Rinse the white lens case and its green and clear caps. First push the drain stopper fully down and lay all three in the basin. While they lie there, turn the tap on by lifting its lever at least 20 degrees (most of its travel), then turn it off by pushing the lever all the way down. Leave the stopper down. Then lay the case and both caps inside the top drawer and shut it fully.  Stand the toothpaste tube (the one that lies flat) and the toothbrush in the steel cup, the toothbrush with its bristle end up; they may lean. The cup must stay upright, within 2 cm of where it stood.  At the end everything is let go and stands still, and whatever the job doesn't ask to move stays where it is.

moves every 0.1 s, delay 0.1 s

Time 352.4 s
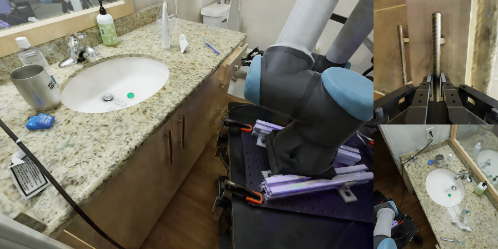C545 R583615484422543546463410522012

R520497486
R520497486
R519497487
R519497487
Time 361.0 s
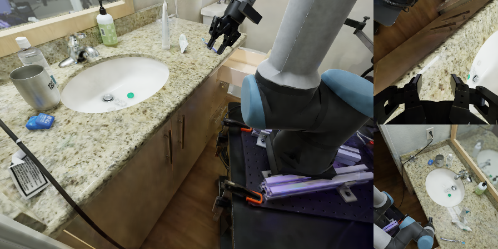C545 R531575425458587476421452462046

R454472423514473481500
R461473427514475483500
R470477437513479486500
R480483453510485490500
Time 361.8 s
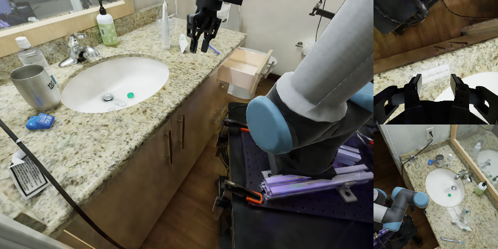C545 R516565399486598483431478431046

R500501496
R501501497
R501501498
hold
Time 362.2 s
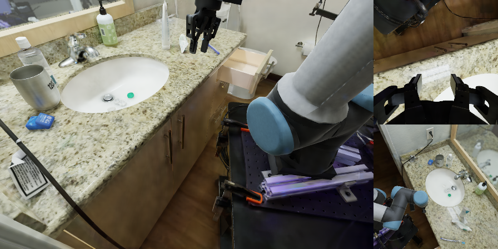C545 R516564398486598484432479430046

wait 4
R496501504
R485505512501498499500
R467512524503496498500
R444522536505494497500
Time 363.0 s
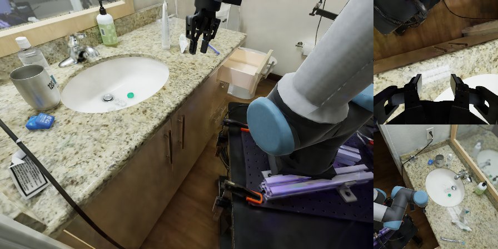C545 R515565398487598484432479430046

R419536545508491496500
R395552547510490496500
R412545536508491497500
R397559530509491497500
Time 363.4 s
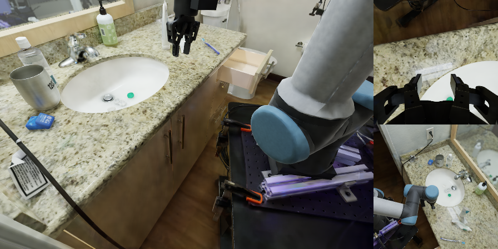C545 R498573408491599488436485425046

R386572519510490497500
R407560513508492498500
R396573503509492499500
R394581492509492500500
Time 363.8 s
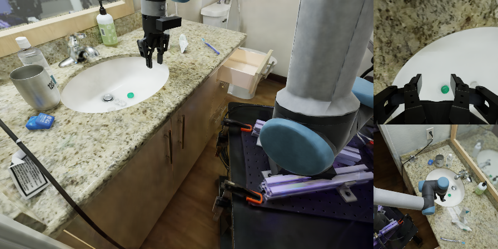C545 R474587413494600495441492419046

R416566491507494500500
R417570483507494500500
R427566480506494500500
R441556481505495501500
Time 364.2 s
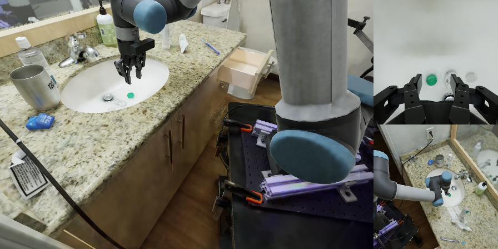C545 R452604411495600501446498416046

R458541486503496501500
R474525491502498501500
R486514495
R492507498
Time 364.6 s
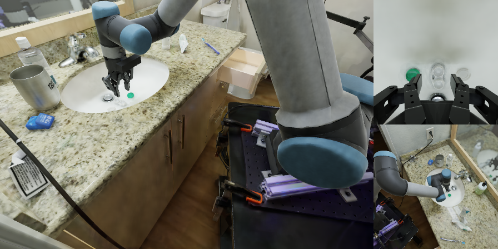C545 R441615407494600504449500414046

R496504500
R497502501
R498501501
hold
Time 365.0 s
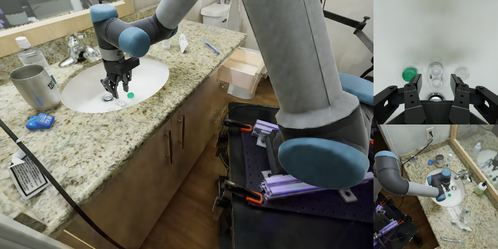C545 R440616407494600504449500414046

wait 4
R500502500500499500500
R500504501500498500500
R499510502499495500500
R498515503498493501500
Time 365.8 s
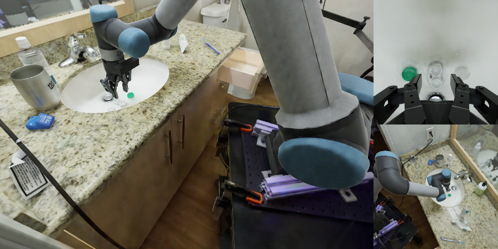C545 R440617407494600504450501414046

R498515503498493501500
R498518503498495501500
R498520503499497501500
R498518503
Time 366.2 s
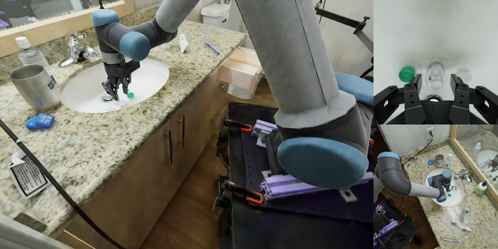C545 R439620408493600503454499411046

R498518502
R498517502
R499515501
R499513501
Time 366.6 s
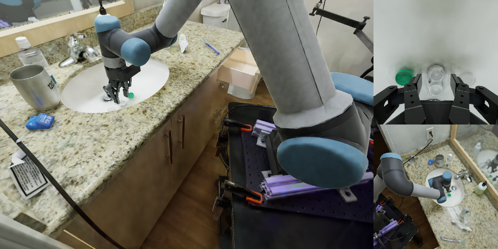C545 R439625408492600502455499411046

R499510501
R499507501
R500504501
R500502500
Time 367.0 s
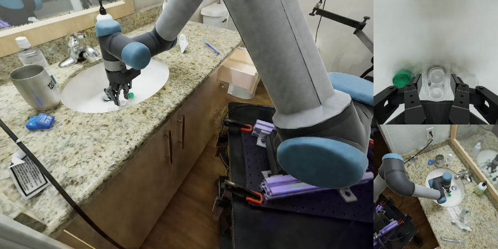C545 R438627408492600502455499411046

hold
hold
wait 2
R500501500500500500463
R500501500500500500463
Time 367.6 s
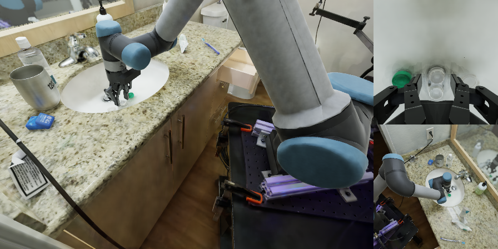C545 R438627408492600502455499411046

R500501500500500499463
hold
R500500500500500500478
R501500500500500500486
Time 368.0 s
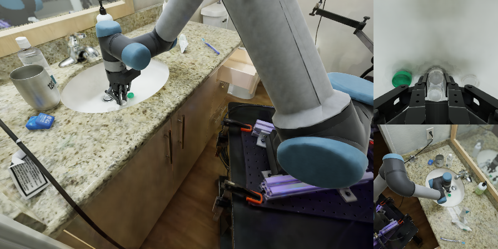C545 R438628409492600502455499411023

R500500500500500500486
R500500500500500500486
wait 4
R501494499
R501489499
R502483499
R502478499
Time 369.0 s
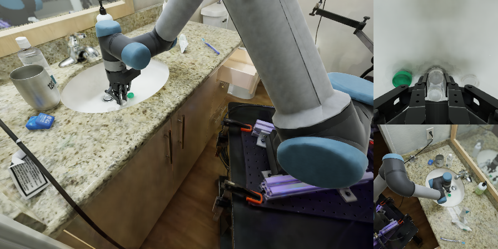C545 R438627408493600502455499411023

R501479500
R501477500
R501476500
R500478500
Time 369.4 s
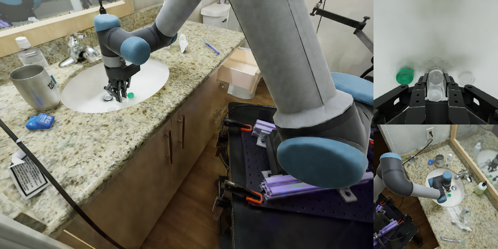C545 R439623408493600502455499411023

R500477500
R500476501
R500474501
R499472501
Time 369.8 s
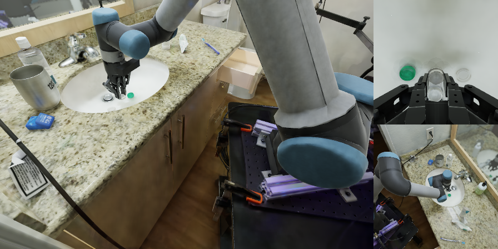C545 R439618408493600502455498411023

R499471501
R499473502
R499473502
R498472502
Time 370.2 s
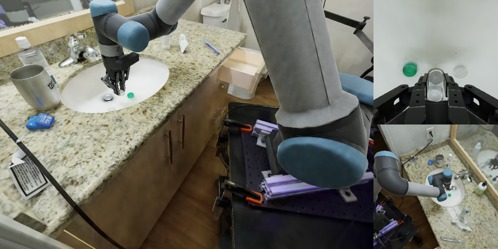C545 R439613408493600502455498411023

R498471502
R498470502
R498470502
R498472502
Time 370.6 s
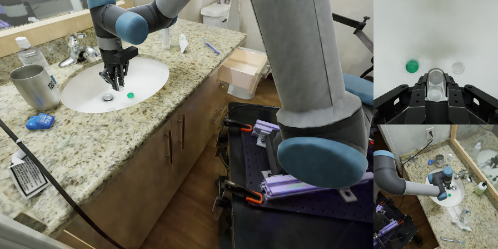C545 R439608408493600502455498411023

R498478502
R498484502
R498489502
R499492502
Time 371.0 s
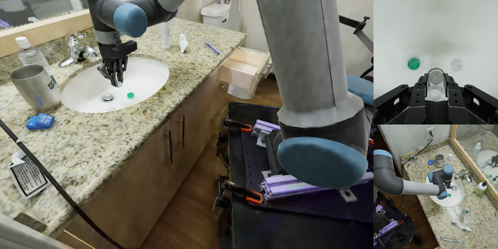C545 R439603408493600502455498411023

R499494501
R499496501
R499498501
hold
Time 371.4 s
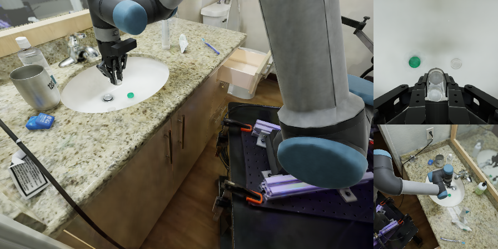C545 R439601408492600502455499411023

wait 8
R507499505
R524491518
R552480537
R586467556
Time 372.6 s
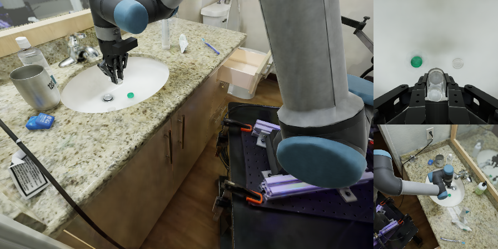C545 R441601410492600502455499411023

R622456569499501501490
R605463556
R629459554
R598470536
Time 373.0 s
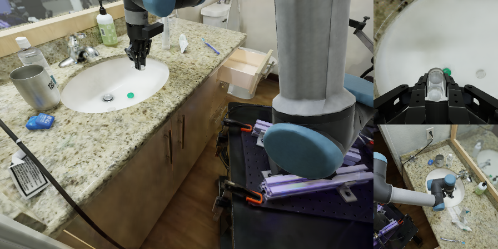C545 R464592425492600502455498411023

R624467533499501501490
R595475521
R624472517500502502490
R645472506500502502490
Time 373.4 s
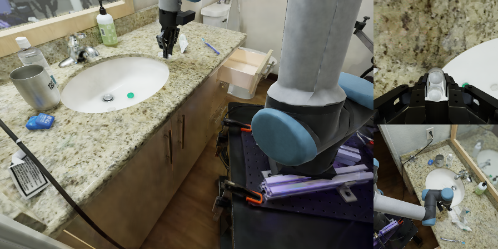C545 R490585434491600502454497411023

R620478501
R633480489501502502490
R633485475502502503490
R604490476501501502490
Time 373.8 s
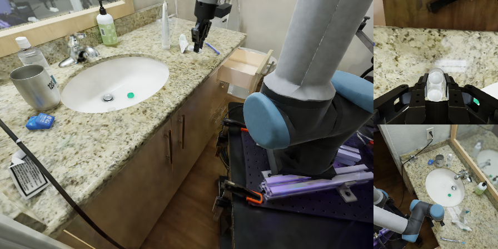C545 R522579436490599502453497412023

R603494466502501503490
R594499459502501502490
R586503455502502502490
R573506456502502502490
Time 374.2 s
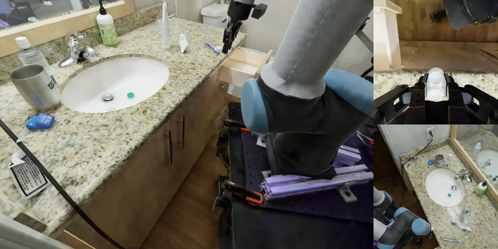C545 R548576429488599504452497412023

R553507464
R533506475
R518504484
R509503491
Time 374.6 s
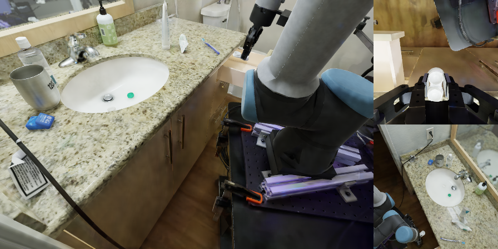C545 R563578421486599506451498413023

R504502494
R501501496
R500501497
R499501497
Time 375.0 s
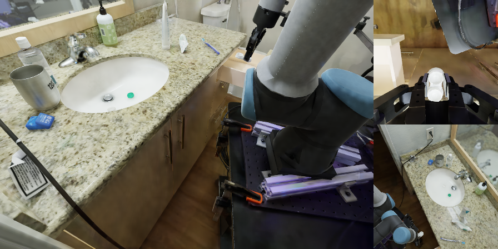C545 R565578420486599506450498413023

R499500498
hold
hold
hold
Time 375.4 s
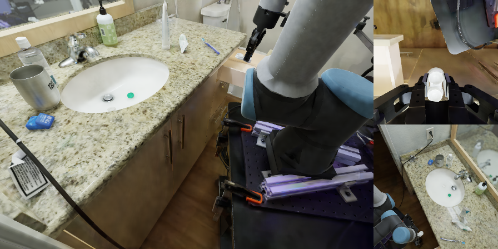C545 R565578419486599505450498413023

hold
R501501505
R504504517
R508509535
R513516556501500500490
R518527576
R522540592502500500490
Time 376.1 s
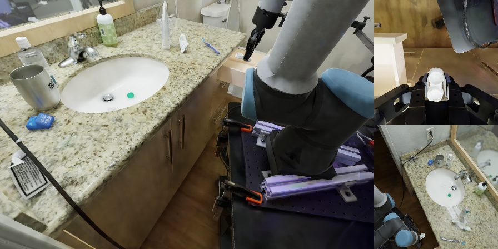C545 R566580426486599505450498413023

R526555602502501501490
R527569606
R522557582
R521566577502501500490
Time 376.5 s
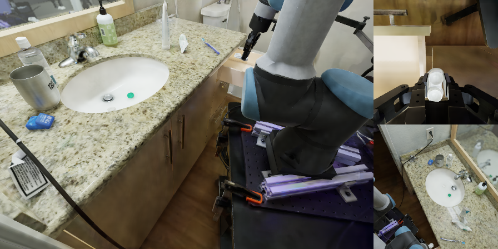C545 R571592448485599506450498413023

R520571571
R519576566
R517573558502500500490
R514560544
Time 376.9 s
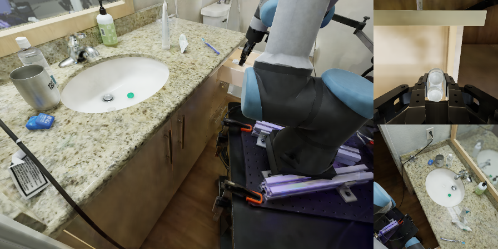C545 R576608465485599507450499414023

R510541529
R506525518
R504513510
R503506506
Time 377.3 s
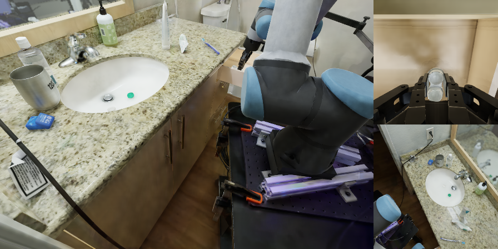C545 R578619473485599508450500414023

R502503504
R502502503
R502501503
R501500502
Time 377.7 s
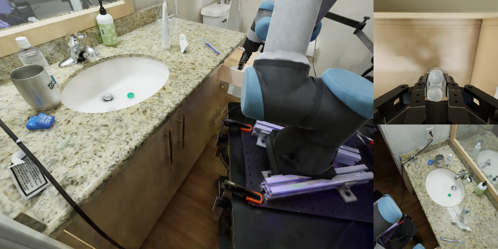C545 R579620474485599508450500414023

hold
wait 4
R500504499
R500508499
R500512499
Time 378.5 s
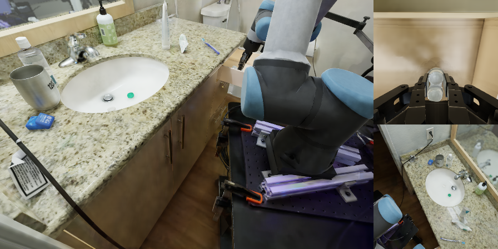C545 R579621475485599509450500414023

R500514499
R500514499
R500512498
R499511498
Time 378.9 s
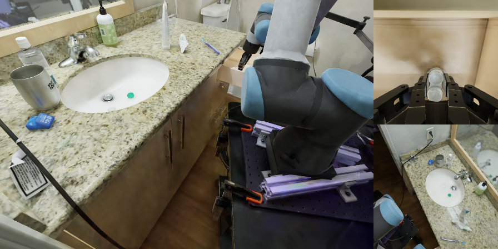C545 R579623475485599509450500414023

R499509498
R499507498
R499506498
R499504498
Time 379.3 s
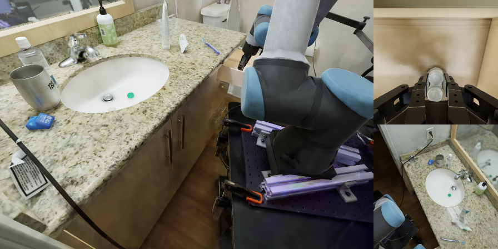C545 R579625475485599509450500414023

R499503498
R499502498
R499502498500500500516
R499501498500500500516
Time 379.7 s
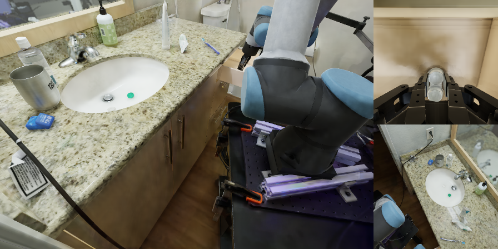C545 R579625475485599509450500414023

R499501498500500500516
R500500499500500500516
R500493499500500500519
R500487500500500500510
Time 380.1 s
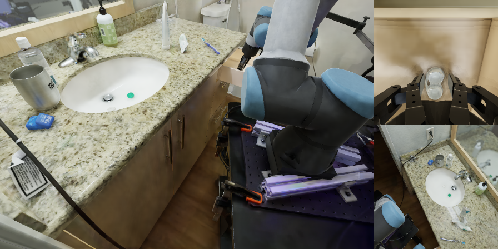C545 R579626474485599509450500414039

R500481500500500500510
R500480501500500500510
R500483501
R500488501
